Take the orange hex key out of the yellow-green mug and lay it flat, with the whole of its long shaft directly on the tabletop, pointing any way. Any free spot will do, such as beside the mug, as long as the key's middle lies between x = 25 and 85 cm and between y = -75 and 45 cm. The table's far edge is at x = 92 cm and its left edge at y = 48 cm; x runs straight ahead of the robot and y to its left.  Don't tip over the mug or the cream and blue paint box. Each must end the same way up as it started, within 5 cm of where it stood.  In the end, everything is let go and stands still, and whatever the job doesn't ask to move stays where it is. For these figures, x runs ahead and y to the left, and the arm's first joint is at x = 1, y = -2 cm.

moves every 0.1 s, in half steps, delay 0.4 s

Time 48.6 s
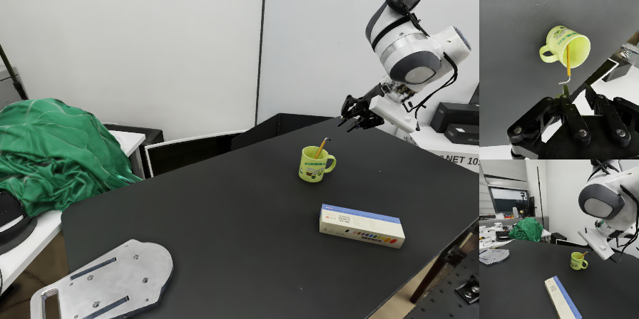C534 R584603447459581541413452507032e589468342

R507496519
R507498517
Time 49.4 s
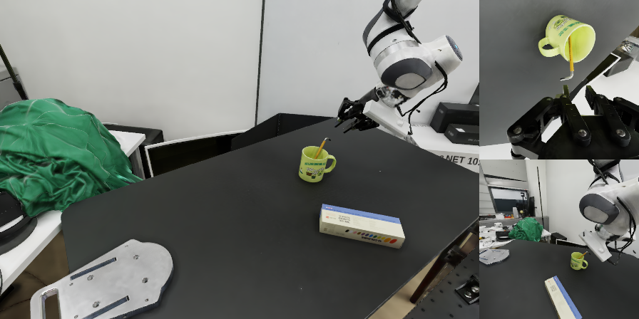C534 R584604451460580544413452507032e590471344

hold
hold
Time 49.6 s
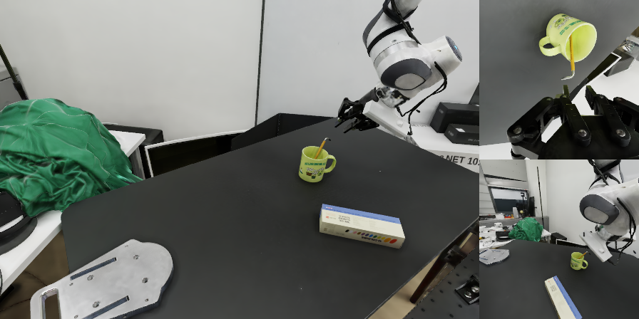C534 R584604452460580544413452507032e590472345

R489514496500498500500
R479530494500496500500
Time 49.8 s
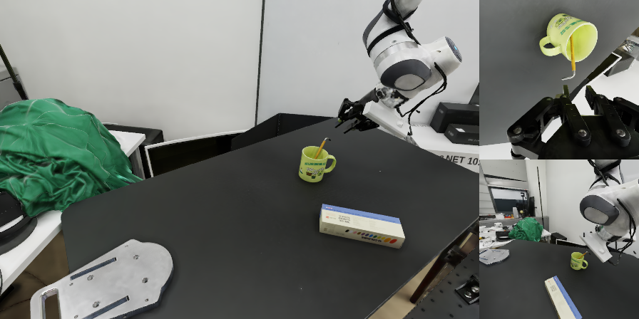C534 R584604452460580544413452507032e590472345

R466550496500492500500
R463562502500490500500
R466562508500490500500
R474552512500492500500
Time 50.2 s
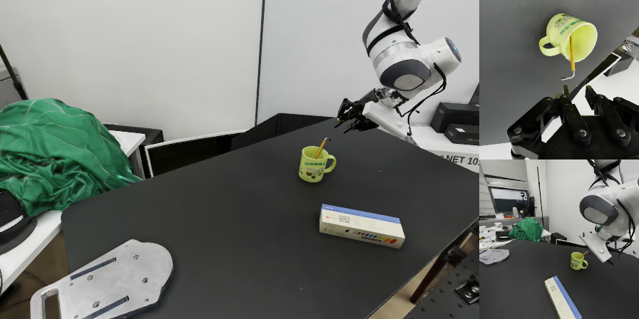C534 R583605451459580544413452507032e590472345

R479542515
R483532517
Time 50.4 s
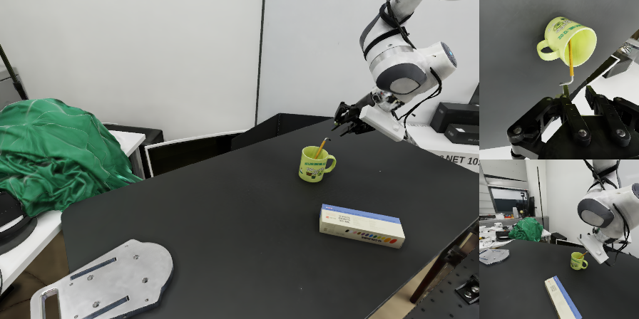C534 R580609451458580543413452505032e589475346

R487524518
R487520516
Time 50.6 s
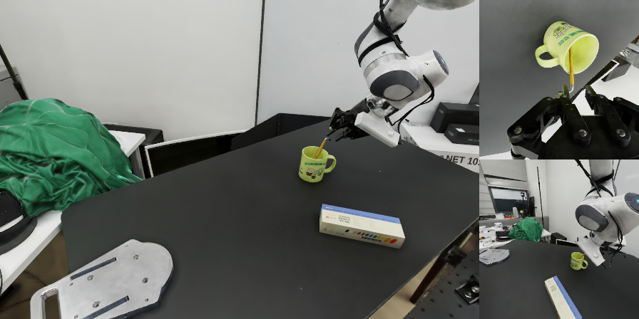C534 R578614451457580542412452503032e589478348

R489518514
R490516512
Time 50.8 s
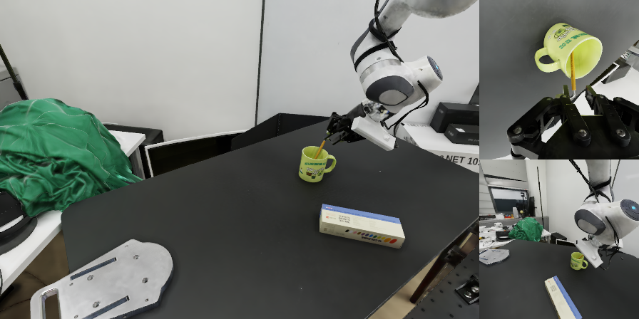C534 R577616452457580542412452502032e588480350

R490516510
R490516510
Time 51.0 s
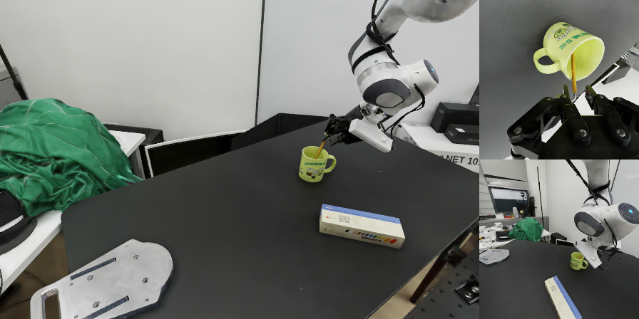C534 R576618453457580542413452502032e588482350

R492512509
R495508505
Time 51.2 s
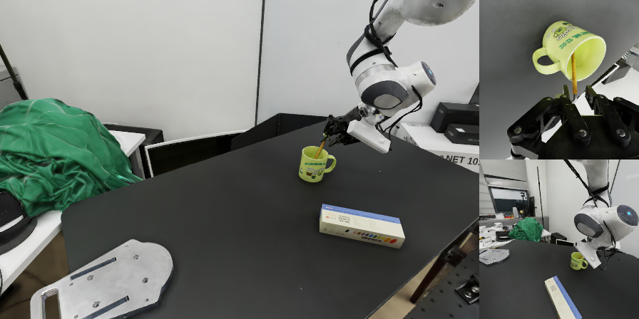C534 R575619453456580542413451502032e588483351

R497504504
R497502504
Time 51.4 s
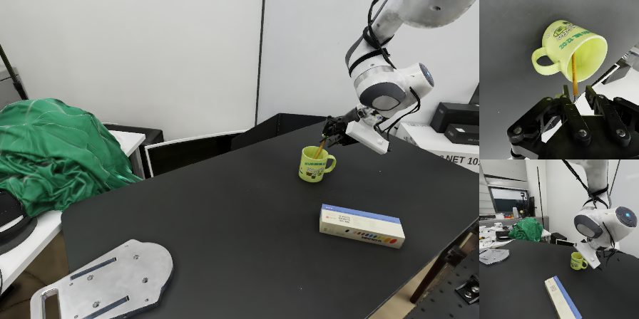C534 R575620454456580542413451502032e588484352

hold
hold
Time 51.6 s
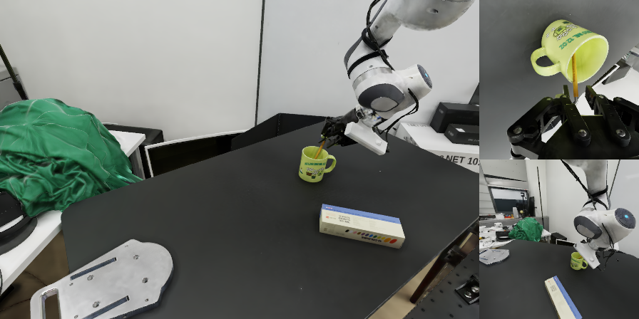C534 R574621454456580542413451502032e588485352

hold
hold
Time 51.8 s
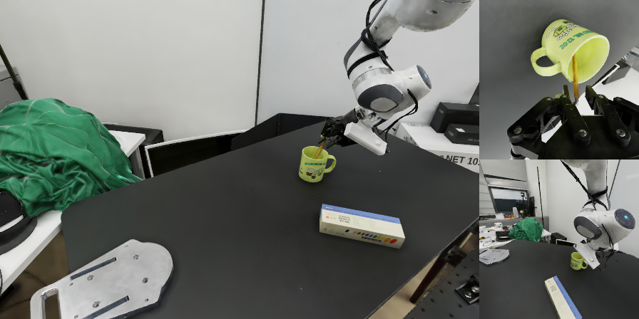C534 R574621455456579542413451502032e587485352

hold
hold
hold
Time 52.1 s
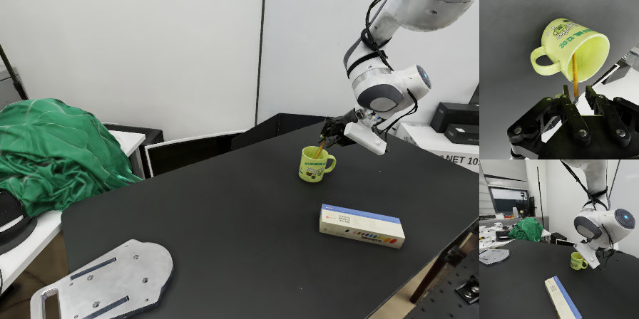C534 R574621455456580542413451501032e587485352

hold
hold
hold
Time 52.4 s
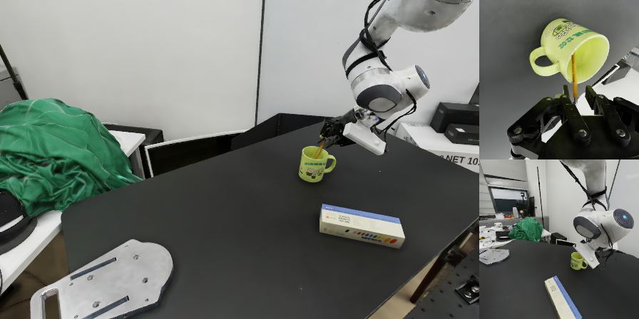C534 R573621455456580542413452501032e587485352

hold
hold
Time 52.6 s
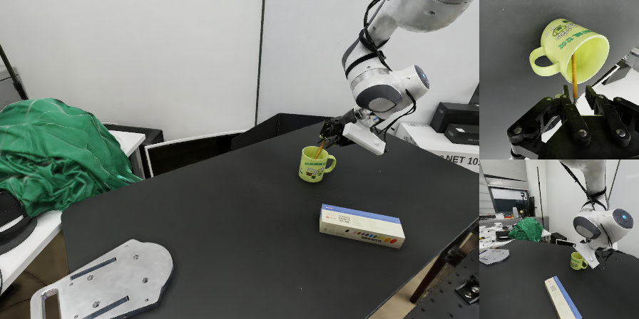C534 R574621455457580542412452501032e587485352

hold
R498500498500500502468
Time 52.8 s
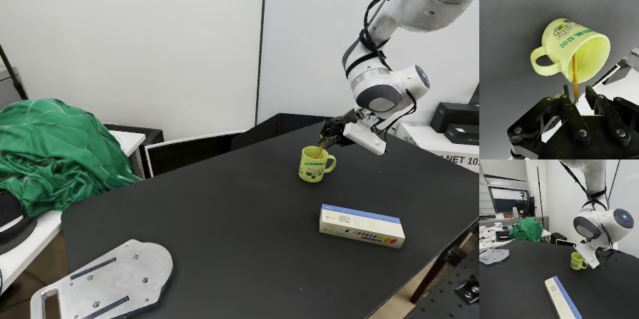C534 R574621455457580542412452501032e587485352

R498500498500500500468
R498500498500500500471
R498500498500500500481
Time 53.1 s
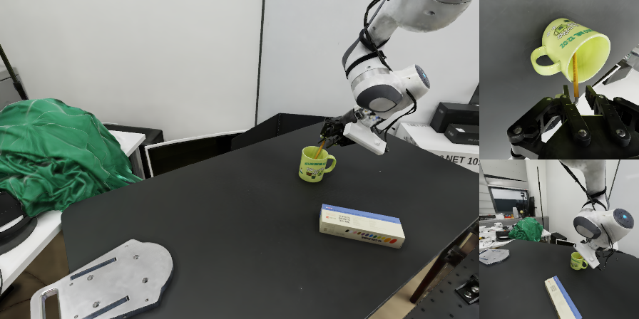C534 R574621455457580542412452501032e587485352

R500500498500500500491
R500500498500500500493
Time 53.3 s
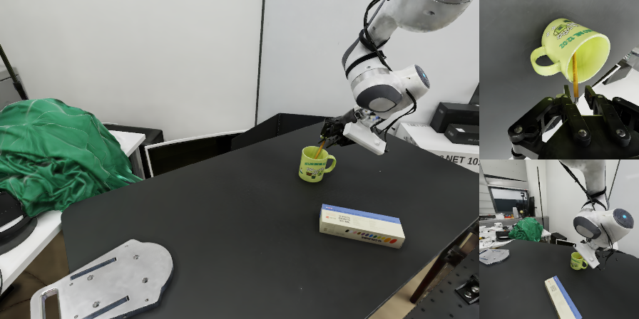C534 R574621455457580542412452502019e587485352

R500500498500500500493
R500500498500500500493
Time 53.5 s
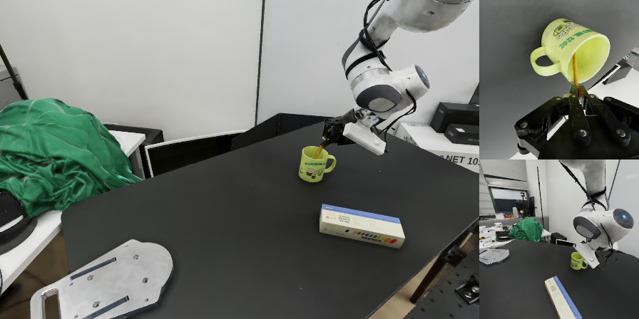C534 R574621455457580542412452502007e587485352

hold
hold
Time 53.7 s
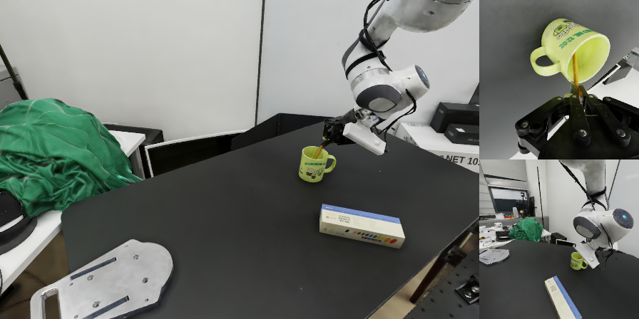C534 R574621455457580542412452502007e587485352

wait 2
R502484502
R505470505
R510438510
R516406515
R519380518496500501493
R520368512491502503493
R518382501485506505493
R517400493479510506493
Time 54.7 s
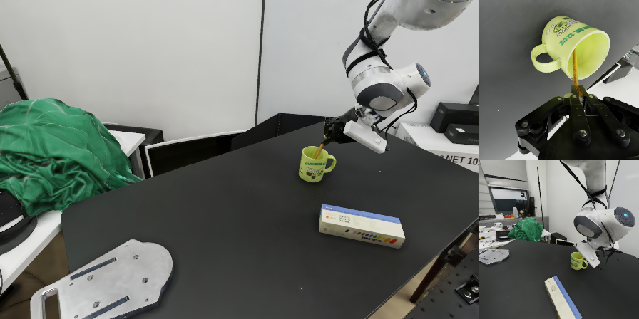C534 R575617457458580543412452502008e587484351

R515432484477510506493
R511454482479510504493
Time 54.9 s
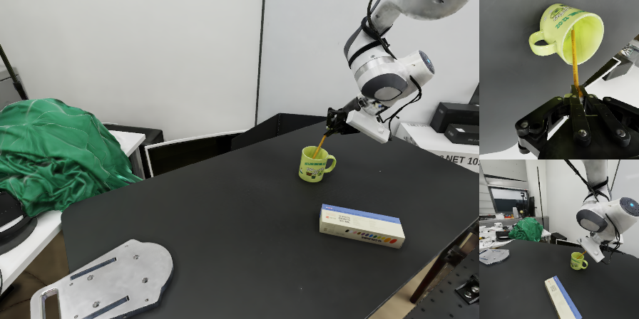C534 R577609461459580543412453503007e587480349

R506476479483506503493
R502486478487502502493
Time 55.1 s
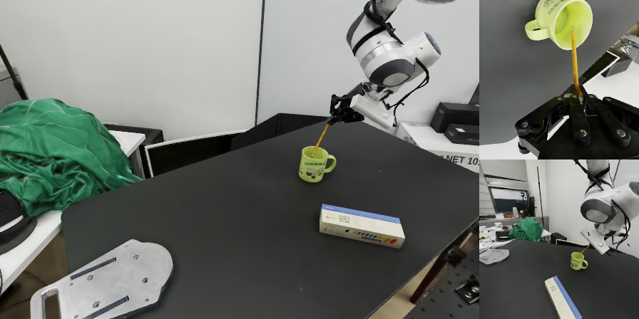C534 R579600463459581542413452507008e587476347

R500492478491500503493
R499492480493498503493
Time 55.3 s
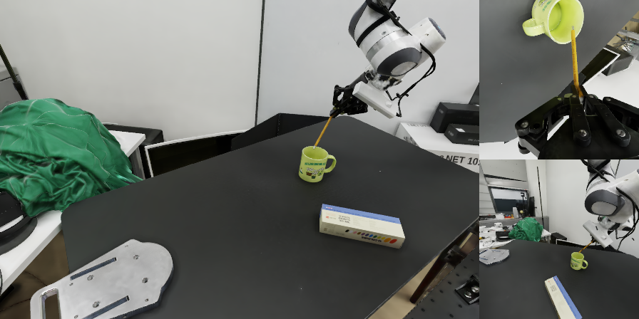C534 R580596463460582540413452512008e587475346

R499492480493498503493
R501490480493496503493
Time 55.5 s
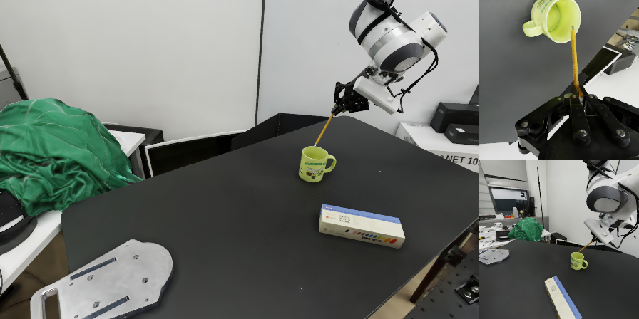C534 R581596463460583539414452515008e586474346

R501490484
R500488488
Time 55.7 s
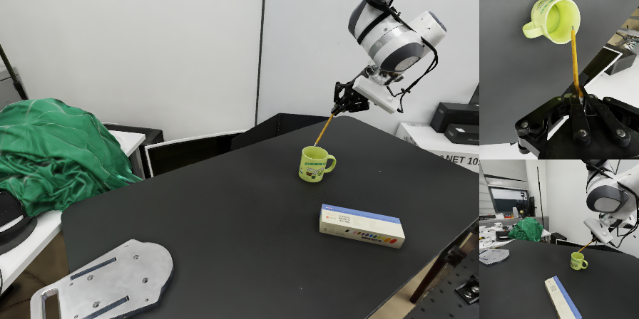C534 R580596463460583538414452515008e586474346

R499492492
R499496496
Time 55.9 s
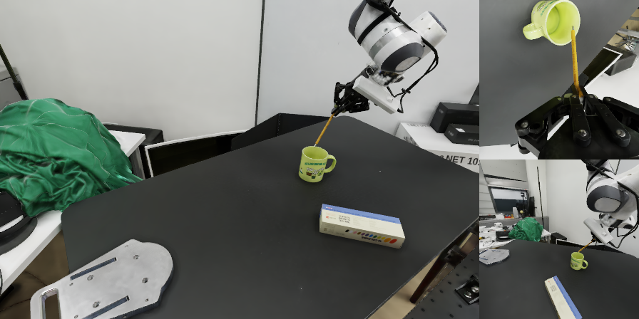C534 R580596462460584537414452515008e586474345

hold
hold
